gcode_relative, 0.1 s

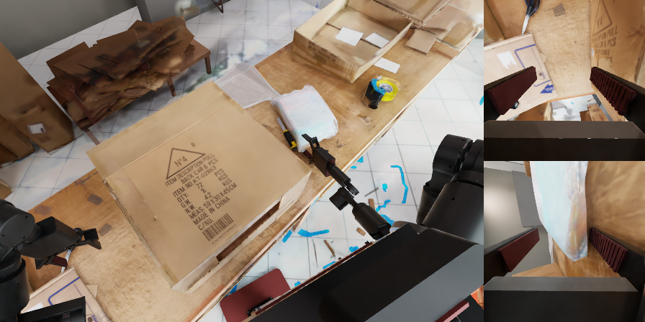R 539 -468 52, 93 -8 -37, -37 3 -93, 84. L 371 478 319, -1 1 -100, 5 -100 -1, 86. Camera 28 137 1110, 45 -23 -86, -46 -89 0

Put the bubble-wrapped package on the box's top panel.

T1 G91 G1 X2.9 Y-0.6 Z0.5 A0.0 B0.0 C0.0 S85.6
